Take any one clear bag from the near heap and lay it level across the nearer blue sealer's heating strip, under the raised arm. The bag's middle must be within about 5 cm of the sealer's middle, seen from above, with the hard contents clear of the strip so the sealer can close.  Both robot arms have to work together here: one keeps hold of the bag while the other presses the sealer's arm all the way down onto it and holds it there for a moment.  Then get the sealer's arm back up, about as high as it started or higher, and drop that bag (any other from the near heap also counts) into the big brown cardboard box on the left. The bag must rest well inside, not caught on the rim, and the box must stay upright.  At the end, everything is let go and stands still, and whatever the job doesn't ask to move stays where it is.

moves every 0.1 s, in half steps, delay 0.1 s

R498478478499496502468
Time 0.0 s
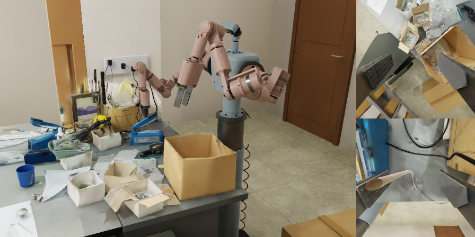C520 R440696781502600498464502593081e474662815 L500614591470595493536518591082e551590564

R497458456499492502468 L502498494
R494440436501488503487 L502500494
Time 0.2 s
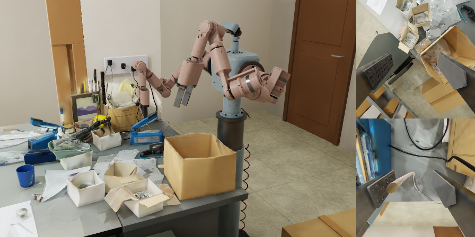C520 R439693778501600498462502593058e473660813 L500614591470595493536518591082e551590564

R493432427501488503500e457436456
R492428424499488504500e460430459
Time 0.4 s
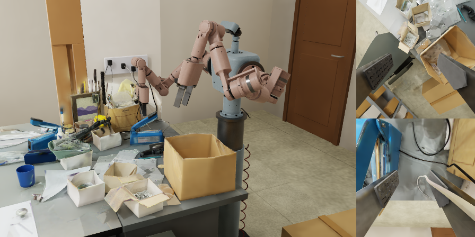C520 R438687771500600498459502591052e469655808 L500614591470595493536518591082e551590564

R491426428500484504500
R495434434500488504500
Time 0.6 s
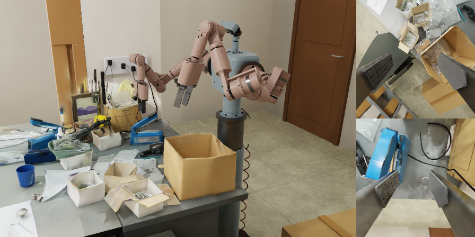C520 R437679764499600498454501589051e465648804 L500614591470595493536518591082e551590564

R496444441500490504500
R500468466499494502500e487464484
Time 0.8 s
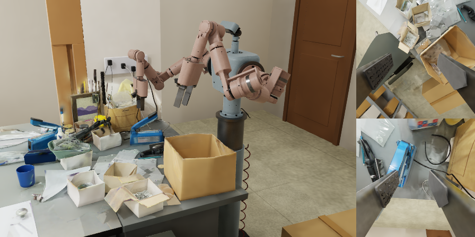C520 R436673757497600498451500587051e463643798 L500614591470595493536518591082e551590564

R502490488e492482504
hold
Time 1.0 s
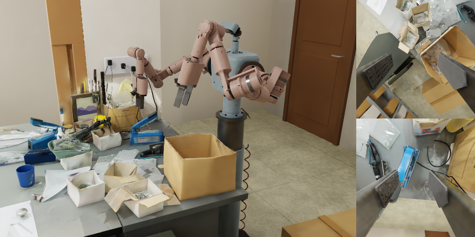C520 R436670754496600497449501586051e462640797 L500614591470595493536518591082e551590564

R504504501
R504502500
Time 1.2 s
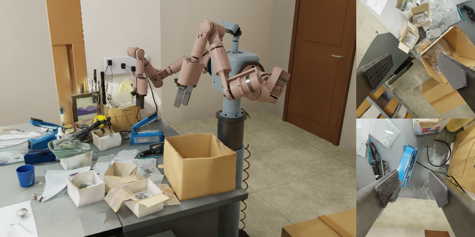C520 R436670755496600497449501586051e462639797 L500614591470595493536518591082e551590564

R504502500
hold
R502504494500496500500e501500498
R501510475500488500500e501500492
R503520448497478501500e503498486
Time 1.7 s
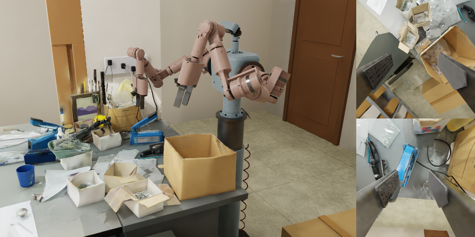C520 R436671754496600498447500585051e462639797 L500614591470595493536518591082e551590564

R506528421493468502500e504498482
R513538402490458503500e506498479
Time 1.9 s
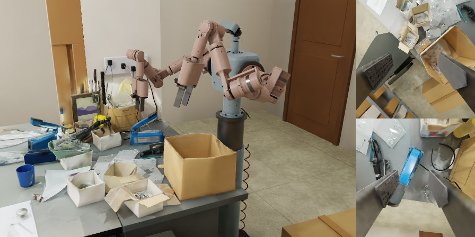C520 R437673747496600496439501580051e462639795 L500614591470595493536518591082e551590564

R523548387490452503500e508496473
R536556377491450501500e507494469
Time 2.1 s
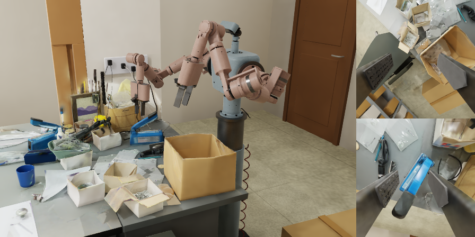C520 R438678736496600491427503568051e463639793 L500614591470595493536518591082e551590564

R547562370489450500500e508492467
R553566370487450501500e507492469
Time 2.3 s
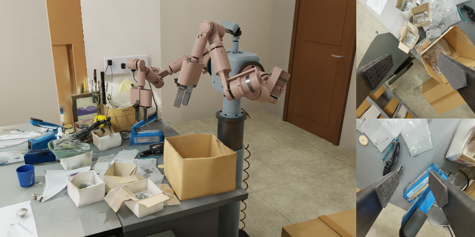C520 R441682726497599488418504557051e463639791 L500614591470595493536518591082e551590564

R558570379487452501500e509492469
R559572388487456501500e509490469
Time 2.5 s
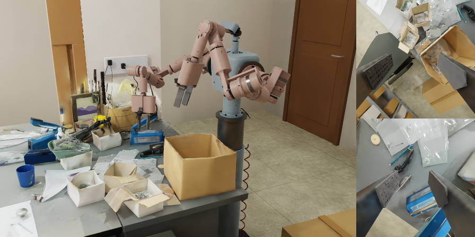C520 R447691710500598482407507537051e464637787 L500614591470595493536518591082e551590564

R555570399486460503500e509490471
R546568412487464506500e508488473
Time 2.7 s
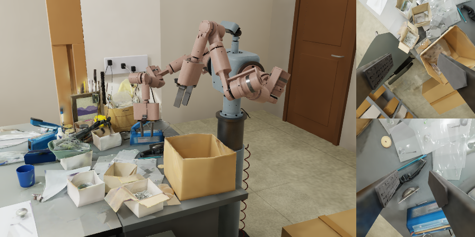C520 R453698698502597477402507521051e465637784 L500614591470595493536518591082e551590564

R536562426489470507500e508488473
R525554439489476507500e507488477
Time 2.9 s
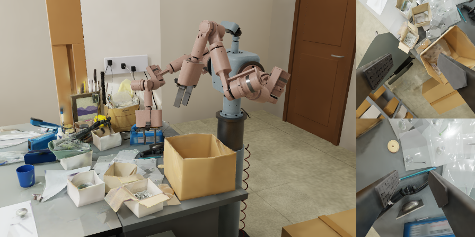C520 R457705689504596472400506508051e466635781 L500614591470595493536518591082e551590564

R514546450491482507500e505490481
R505538463493486508500e504490482
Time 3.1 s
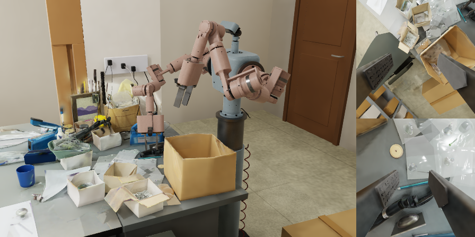C520 R460711683504595469400504500051e466634779 L500614591470595493536518591082e551590564

R503526474495490507500e502492488
R501516485497496503500e503496493
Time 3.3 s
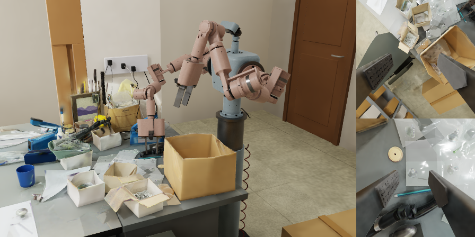C520 R460714680502594467400501495051e467634777 L500614591470595493536518591082e551590564

R500506494e501498496
hold
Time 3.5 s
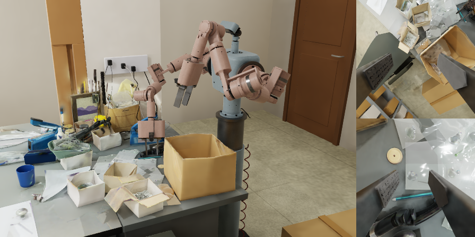C520 R460715678502594466400500494051e467633777 L500614591470595493536518591082e551590564

hold
hold
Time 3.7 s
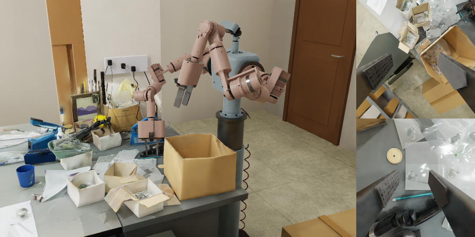C520 R460715678502594465400500494051e467633777 L500614591470595493536518591082e551590564

hold
R505516498e506508496
R512548496500502500500e514526492
R517558496e518530492
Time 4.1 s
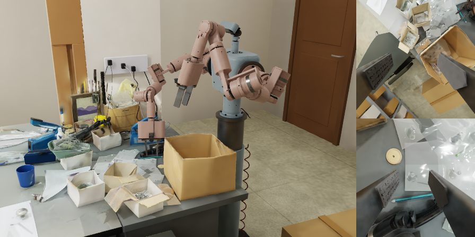C520 R460718678502594465400500494051e468634776 L500614591470595493536518591082e551590564

R513534500e510518495
R506510500
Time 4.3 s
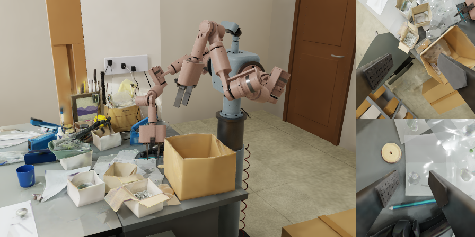C520 R462723678502594465400500495051e469637776 L500614591470595493536518591082e551590564

hold
hold
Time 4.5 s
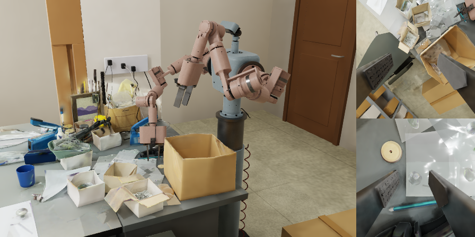C520 R462724678502594465400500495051e469637776 L500614591470595493536518591082e551590564

hold
R500500500500502500460 L500498500500500500460
R500500500500502500460 L500498500500500500460
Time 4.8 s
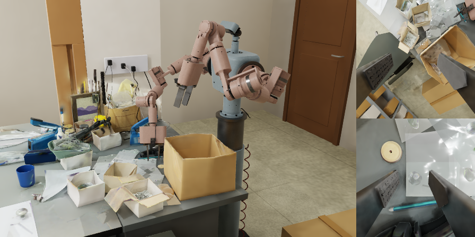C520 R462724678502594465400500495039e469637776 L500614591470595493536518591071e551590564

R500500500500500500472 L500500500500500500460
R500500500500500500477 L500500500500500500460e514488490
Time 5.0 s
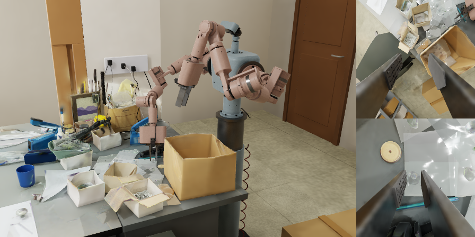C520 R462724678502594465400500495023e469637776 L500614591470595493536518591039e551590564

R500500500500500500477 L500500500500500500469e514488490
R500500500500500500477 L501498498500500500487
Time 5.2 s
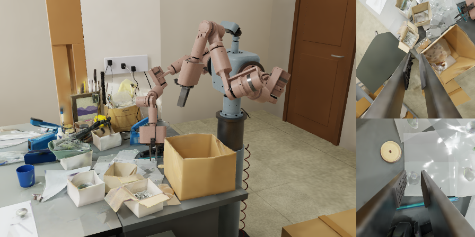C520 R462724678502594465400500495023e469637776 L500614591471595493536518591007e552590564

hold
hold
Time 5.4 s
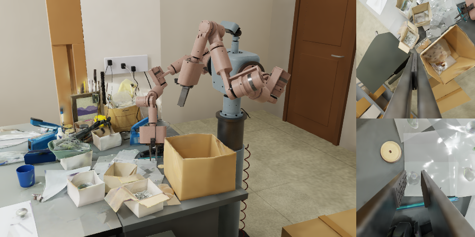C520 R462724678502594465400500495023e469637776 L500614591470595493536518591000e552589563

hold
R504484501
R509470504
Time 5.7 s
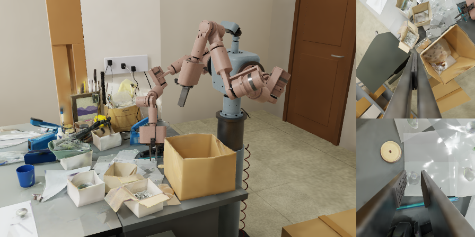C520 R462724678502594465400500495023e469637776 L500614591471595493536518591000e552589563

R517476506
R520488510
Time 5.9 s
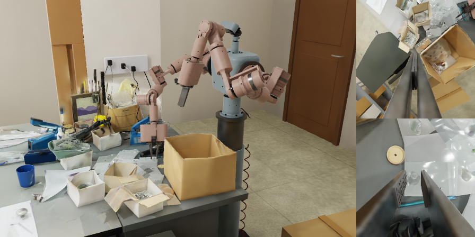C520 R463721677502594465400500495023e468636776 L500614591471595493536518591000e552589563

R523494513
R523492513
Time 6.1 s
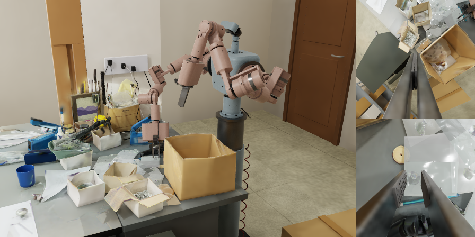C520 R466719679502594465400500495023e468636778 L500614591471595493536518591000e552589563

R523492513
R521494512
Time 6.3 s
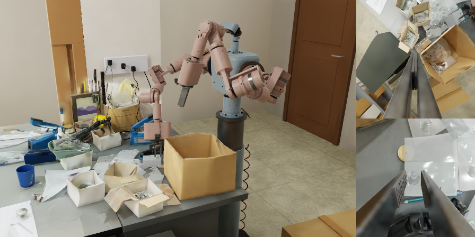C520 R469718680502594465400500495023e467636779 L500614591471595493536518591000e552589563

R521492512
R521492512
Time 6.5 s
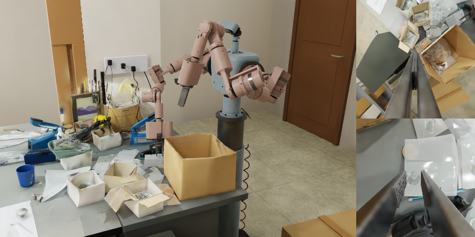C520 R471718681502594465400500495023e466636781 L500614591471595493536518591000e552589563

R519488518
R515484523500496500490
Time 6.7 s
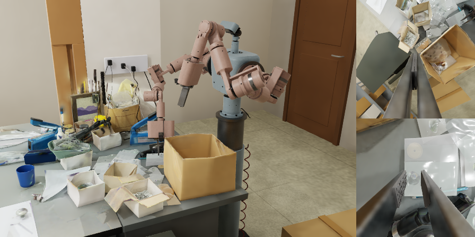C520 R474717682502594465400500495023e466636782 L500614591471595493536518591000e552589563

R519468546500490500490
R525454565498486499490
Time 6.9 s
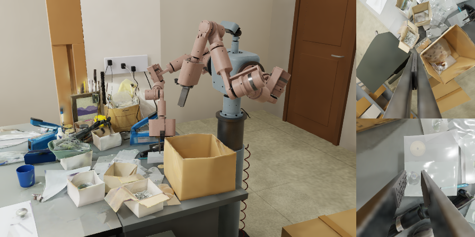C520 R476714685503594465400500493023e464635785 L500614591471595493536518591000e552589563

R525442582497484501490
R527438589497484501490
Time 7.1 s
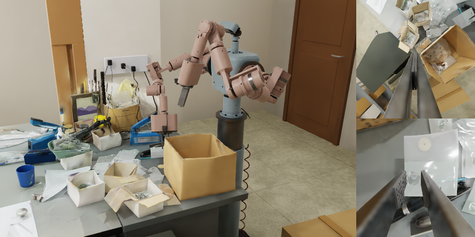C520 R479709693505593464401500487023e461632791 L500614591471595493536518591000e552589563

R529438588497482501490
R527438587497484501490
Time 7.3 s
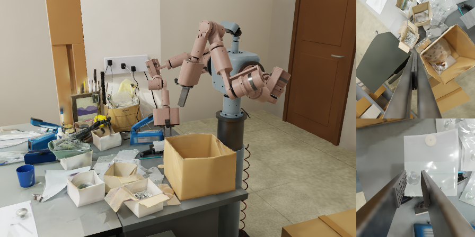C520 R483703702507593464402500481023e459629800 L500614591471595493536518591000e552589563

R521448574498486499490
R518458560498488499490
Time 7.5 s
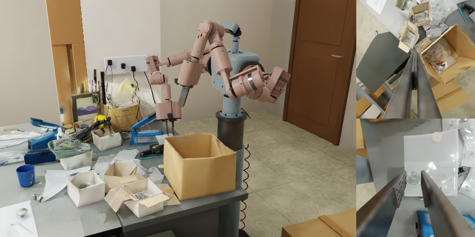C520 R486697711510593464403500475023e457625807 L500614591471595493536518591000e552589563

R510476531
R498492510e497484507
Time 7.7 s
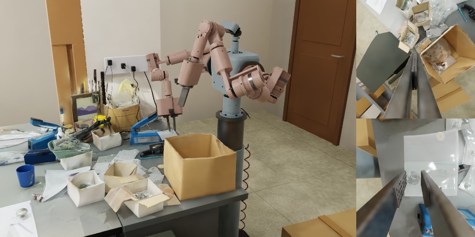C520 R488693716511593464404500471023e456622812 L500614591471595493536518591000e552589563

Re498488499
hold
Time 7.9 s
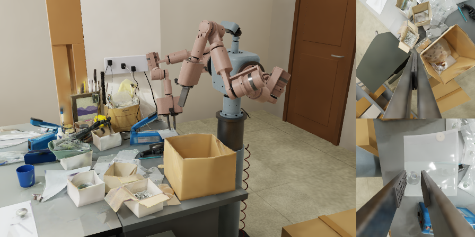C520 R488693716511592464404500471023e456621813 L500614591471595493536518591000e552589563

hold
hold
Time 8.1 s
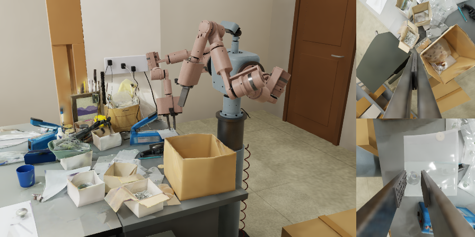C520 R488693716511593464404500471023e456621813 L500614591471595493536518591000e552589563

hold
R504500501e499494497
R514502507502494501490e498486499
R527506519503486499490e496472500
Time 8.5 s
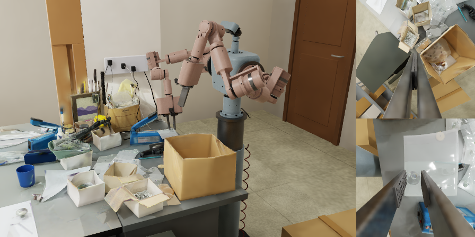C520 R488693717511593464404500470023e456620813 L500614591471595493536518591000e552589563

R537508531505480498490e493458506
R541510545506476496490e493446508
